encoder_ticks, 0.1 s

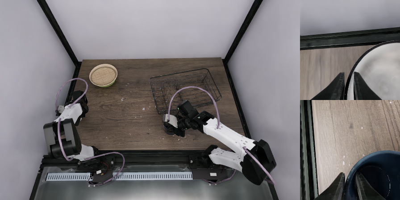R joints 37 62 38 -39 -26 -36, 151 -99 105, 6 59 -81, 98 -17 -5, 12. L joints 14 83 44 -39 -41 -66, 225 474 76, 0 67 -74, 100 -7 -6, 9. Camera -170 -4 958, 51 1 -86, -1 -100 -1
2471,2754,2479,1602,1751,1640,12,2209,2993,2551,1606,1587,1298,9

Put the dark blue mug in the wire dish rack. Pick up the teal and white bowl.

2471,2735,2512,1596,1750,1640,0,2210,2977,2580,1595,1572,1288,0
